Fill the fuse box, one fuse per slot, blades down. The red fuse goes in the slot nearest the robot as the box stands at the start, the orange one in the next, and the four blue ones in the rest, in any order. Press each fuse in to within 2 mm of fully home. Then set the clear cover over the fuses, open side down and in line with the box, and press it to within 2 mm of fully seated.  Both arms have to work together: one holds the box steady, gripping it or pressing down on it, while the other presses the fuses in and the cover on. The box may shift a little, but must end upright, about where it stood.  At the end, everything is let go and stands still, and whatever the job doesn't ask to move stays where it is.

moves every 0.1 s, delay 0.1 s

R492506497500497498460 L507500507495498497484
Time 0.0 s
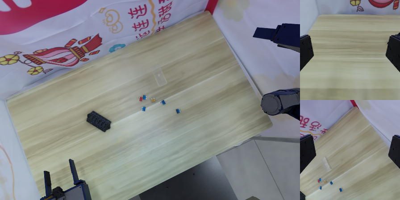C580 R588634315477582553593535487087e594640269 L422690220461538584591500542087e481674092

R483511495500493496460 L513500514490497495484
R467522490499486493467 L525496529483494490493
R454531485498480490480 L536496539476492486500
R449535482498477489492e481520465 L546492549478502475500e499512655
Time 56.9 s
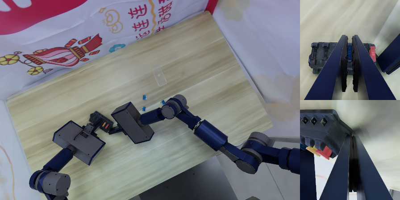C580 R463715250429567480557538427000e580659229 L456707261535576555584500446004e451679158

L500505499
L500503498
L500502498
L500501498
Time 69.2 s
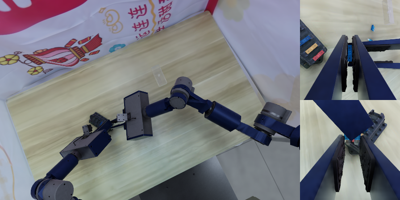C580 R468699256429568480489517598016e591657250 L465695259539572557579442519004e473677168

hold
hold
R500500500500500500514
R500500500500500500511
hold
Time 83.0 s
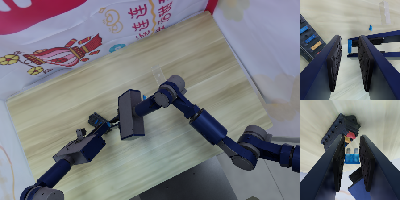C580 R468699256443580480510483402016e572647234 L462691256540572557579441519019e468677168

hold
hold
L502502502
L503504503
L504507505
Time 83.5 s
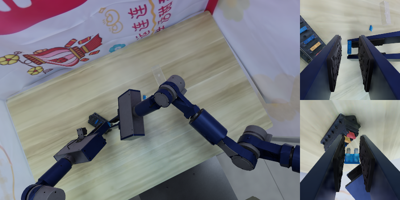C580 R468699256443580480510483402016e572647234 L462692256540572557579441519019e469677168

L504508506
L504506505
L503505504500499501500
L502503502
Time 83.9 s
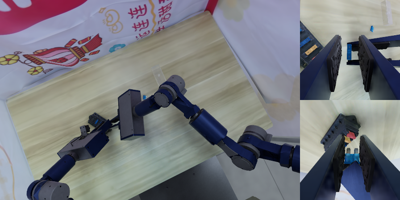C580 R468699256443580480510483402016e572647234 L464694259540572557579442519019e470678168

hold
hold
hold
L500500500500500500482
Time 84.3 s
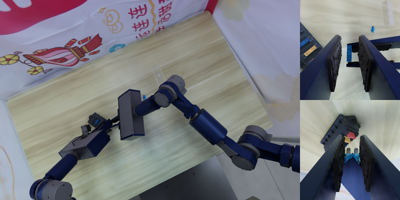C580 R468699256443580480510483402016e572647234 L464695259539572557579442519019e471678167

L500500500500501500482
hold
hold
hold
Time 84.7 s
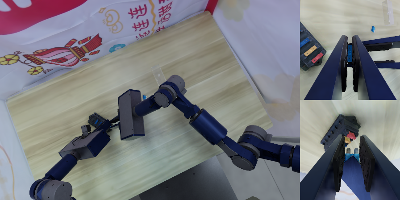C580 R468699256443580480510483402016e572647234 L464695259539572557579442519004e471678167

R500500500500500500514
R500500500500500500512
hold
hold
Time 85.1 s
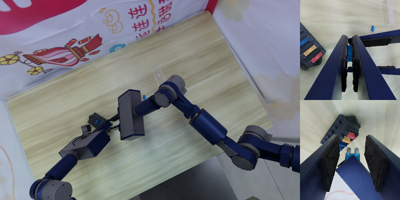C580 R468699256443580480510483402028e572647234 L464695259539572557579442519004e471678167

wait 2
R505504500
R510508500
R513514497503495503500 L496502501502504504497
R515518495506491505500 L492503502504509508497
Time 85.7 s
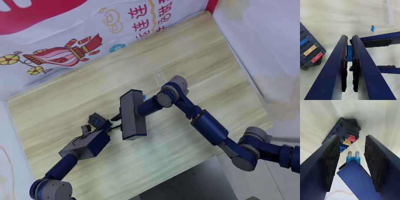C580 R470700256442579480512484402028e574650233 L464695259539572557580443517004e469678167

R504516490515481511500 L481505505510522518497
R491511485524471517500 L472507508515533527497
R485511484526471517472 L468508508515534528497
R483512487525473517472 L470508508514533527497
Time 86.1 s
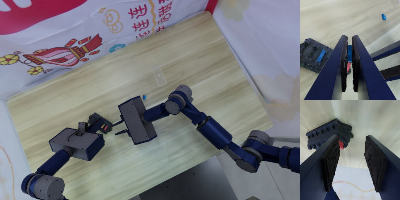C580 R469706252434573480544516412017e580659230 L456698261538574555593470477004e456678165

R483515493514484510494 L477509506510524520497
R483518499504496503500 L484510504507516513497
R489516501 L493509502503508506497
R497513499 L498507500
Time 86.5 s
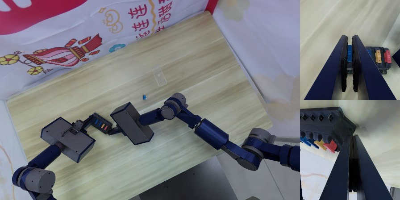C580 R463713249430568480557537427000e581659231 L448702263536577553584499445004e442675162

R501510499 L500503500
R502507500
R501504500
hold
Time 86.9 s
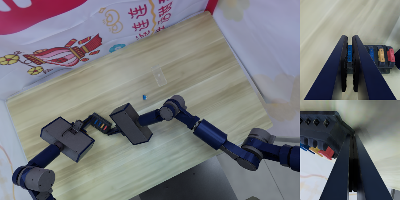C580 R461715249429567480556538427000e580659231 L447703263536577553583500445004e442675162

hold
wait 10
L500503501
L501505501
L501505501
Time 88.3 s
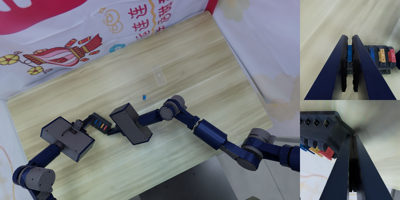C580 R461715249429567480556538427000e580659231 L447704264536577553583500445004e442675162

L501506501
L500503501
hold
hold
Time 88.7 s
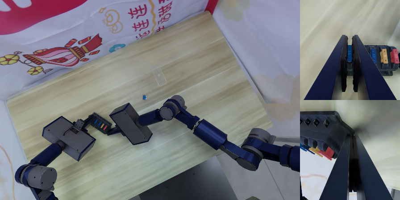C580 R461715249429567480556538427000e580659231 L447705264536577553583500445004e442675162

hold
L500501500
L500502500
L500504500
L500506500
L500507500
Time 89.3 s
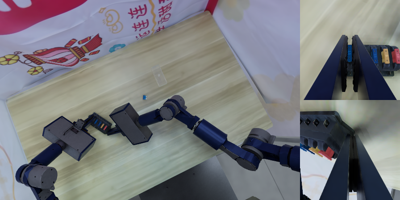C580 R461715249429567480556538427000e580659231 L447706264536577553583500445004e443675161

L500508499
L500507499
L500506498
L500503499
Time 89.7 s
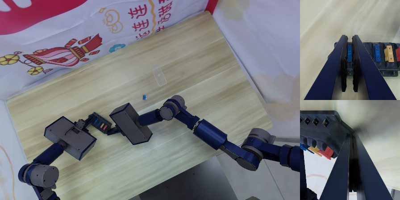C580 R461715249428567480556538427000e580659231 L447709264536576554583500445004e443676161

hold
L500500499
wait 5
R501497500
R500494499
R506486504 L500499500500500500514
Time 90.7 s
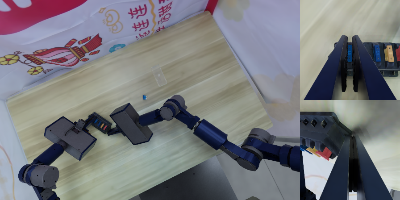C580 R462715249429568480557538427000e581659231 L447709264536576554583500445004e443676160

R512479509 L500499500500500500506
R526477521498504496500 L500496502
R537477531496508493500 L500492504
R542482541493518486531 L500486504
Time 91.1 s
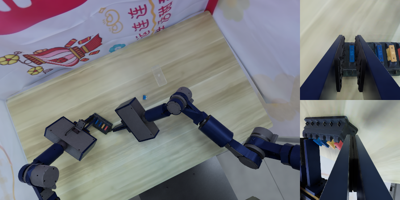C580 R470707255432570481555533424000e584661233 L448709264536577553583499445010e443676161

R543486546489527480531 L499483502
R524491527494517488514 L499489501
R505496507500504497500 L500496501
hold
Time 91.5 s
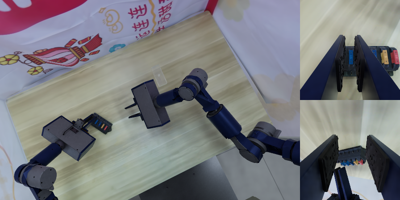C580 R484702269442581490538516409031e584660237 L448705264536577553583499445010e442675163

hold
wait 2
R518495521495516491500 L500492501
R538491541491532481500 L500485500
R536493543494531482500 L503483496498494495500
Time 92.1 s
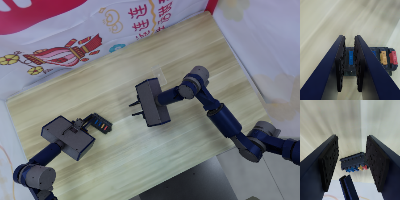C580 R490702274450587494523507403031e583658238 L448702264536577553583499445010e443675163

R529498536496527485500 L507485492495487490500
R515512522498517491500 L514485486491477482500
R501523510500506497500 L519484480487470475500
R498522502 L521483478486468473509
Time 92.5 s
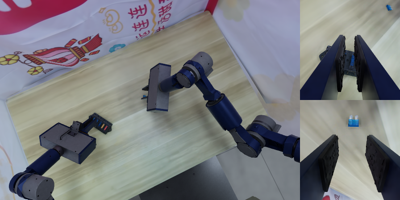C580 R499704287466594504491501400031e579652242 L452695260537575555592476470010e449676165

R498515501 L521482479486468473509
R498507501 L516487484489476480500
R499502500 L511492489493484487500
L505496495497492493500
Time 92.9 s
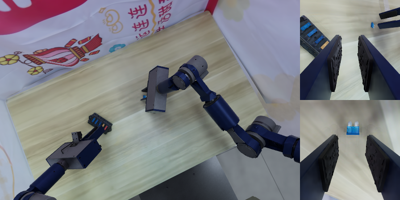C580 R498709287466594503490500401031e579652241 L459688252539572557582444514018e463678167

L501499499
hold
hold
hold
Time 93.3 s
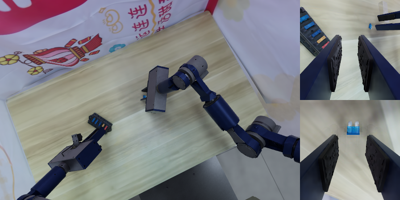C580 R498709287466594504490500401031e579652241 L460688251540572557579441519018e466678167

R498505500
R495511500
R494514499500501500500
R493514499
R494510500
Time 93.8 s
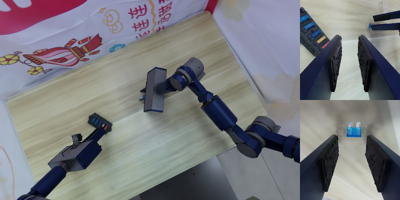C580 R496714287466594504489500401031e579652241 L460688251540572557579441519018e466678167

R496506500
R498503500
hold
hold
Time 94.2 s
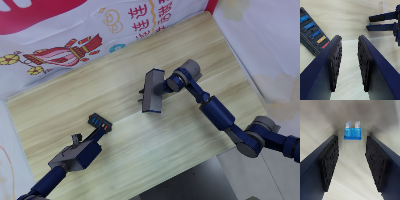C580 R495717287466594504489500401031e578651242 L460688251540572557579441519018e466678167

hold
R500501500
R500503500
R500502500
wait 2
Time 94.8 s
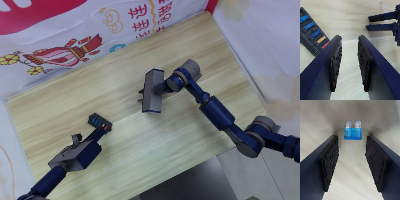C580 R495717287466594504489500401031e578651242 L460688251540572557579441519018e466678167

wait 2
R500501500500501500481
R500500500500501500481
R501500500500500500493
R500500500500500500495
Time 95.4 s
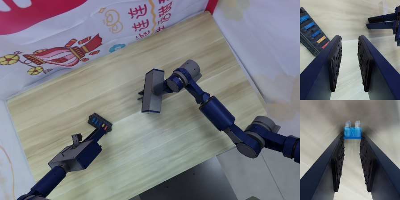C580 R495717287466594504488500401018e578651241 L460688251540572557579441519018e466678167

R500500499500500500495
R500500500500500500495
R500496500500500500505
R499491500
R507488494
R515486488
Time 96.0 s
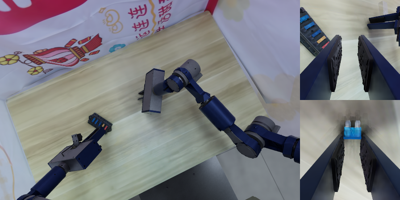C580 R495715287466594504489501401018e579652240 L460688251540572557579441519018e466678167

R527494477
R535499471
R535505471
R531507475499499500500
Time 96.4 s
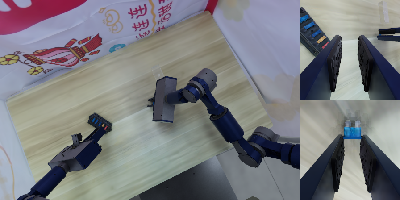C580 R507712277466594505489501401018e585662232 L460688251540572557579441519018e466678167

R519511485
R507514494
R501510498
R501506499
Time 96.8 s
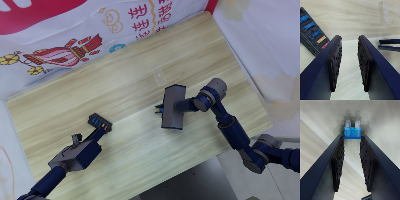C580 R513716272466594504489500401018e591669227 L460688251540572557579441519018e466678167

R500502500
hold
R500500500501500500514
R500500500501500500514
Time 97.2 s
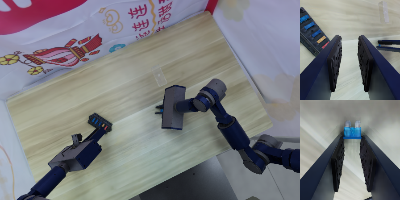C580 R513717272466594504489500401021e591669227 L460688251540572557579441519018e466678167

R500500499500500500506
hold
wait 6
R501496500
R502492500
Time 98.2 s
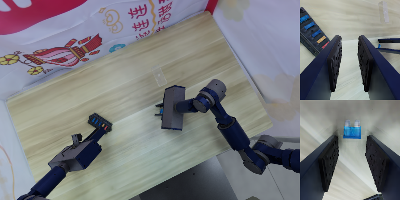C580 R513717272466594504489500401031e591669227 L460688251540572557579441519018e466678167

R504478500500500499500
R506465500500500498500
R509467500499500488500
R513474499498500478500
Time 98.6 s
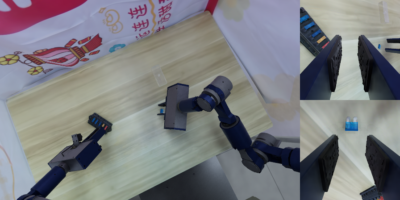C580 R516707272471596503489500401031e588666229 L460688251540572557579441519018e466678167

R510495500498499478500
R507515500498500481500
R504518500499500490500
R499512501
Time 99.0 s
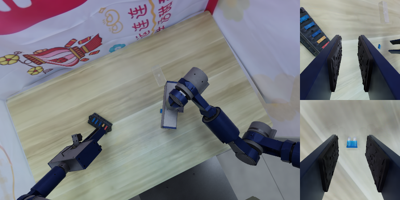C580 R521708271500600500489500401031e578654236 L460688251540572557579441519018e466678167

R500508500
R500502499
hold
hold
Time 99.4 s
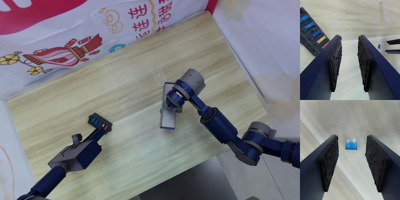C580 R520710271500600500490500401031e578654236 L460688251540572557579441519018e466678167

hold
R501506501
R501512500500501500500
R501515500
R500516500500502499500
R500512500
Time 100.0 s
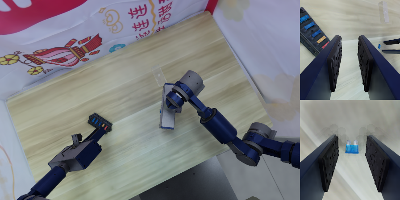C580 R520714271500600500489500401031e579655235 L460688251540572557579441519018e466678167

R500507500
R501503500
hold
hold
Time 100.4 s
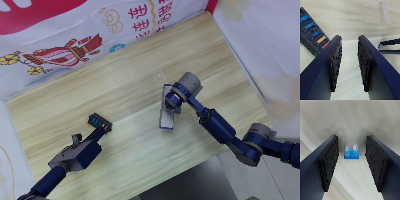C580 R520717271500600500488500401031e579655235 L460688251540572557579441519018e466678167

hold
R501503501
R501505501
R501504500
hold
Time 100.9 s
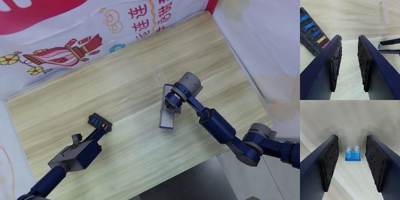C580 R520718271500600500488500401031e579656235 L460688251540572557579441519018e466678167

hold
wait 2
R500501500500500500481
R500500500500500500481
R501500501500500500492
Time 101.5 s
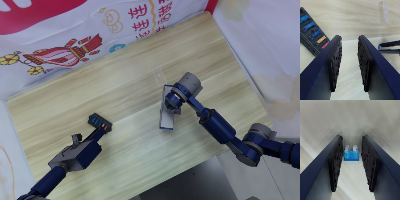C580 R520718270500600499488499401019e579656235 L460688251540572557579441519018e466678167

hold
hold
hold
R501496500501500500506
R500491500
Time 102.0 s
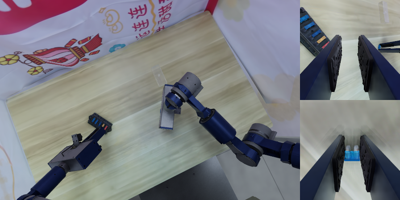C580 R520718271500600500487500401016e579656235 L460688251540572557579441519018e466678167

R497484499499499501500
R494477498499499503500
R477475493497498511500
R461477488495497518500
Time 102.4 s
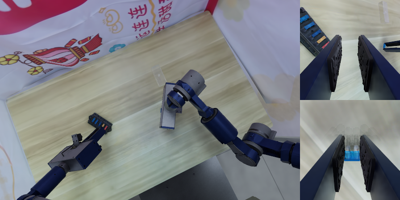C580 R518711271496600499489499401016e579655235 L460688251540572557579441519018e466678167

R451480485494496523500 L501501501
R446482483494495525500 L501501501
R445483482494496526500 L504506505
R445483482494496526500 L507510508
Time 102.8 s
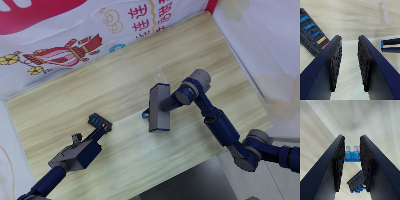C580 R497703265463593490498488401016e577656230 L460688252540571558579441519018e466678167

R445485482495496526500 L506509507
R445485483495497525500 L505507506
R457494486496498517500 L502504503
R468502489498499510500
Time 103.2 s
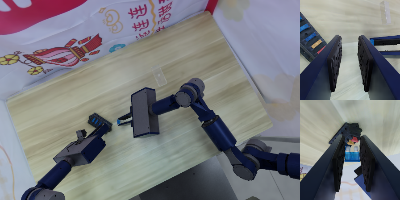C580 R475697258434573482509483402016e577657225 L462692255540571558579441519018e468678166

R480505493499499504500
R489505496
R495502499
hold
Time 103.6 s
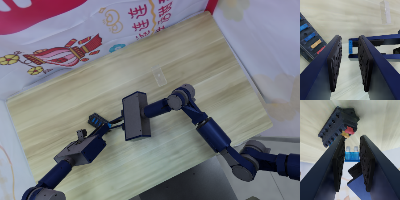C580 R467699255430568480511482402016e575656224 L462692255540571558579441519018e468678166

hold
hold
L502504503
L504508506499500501500
L505509507
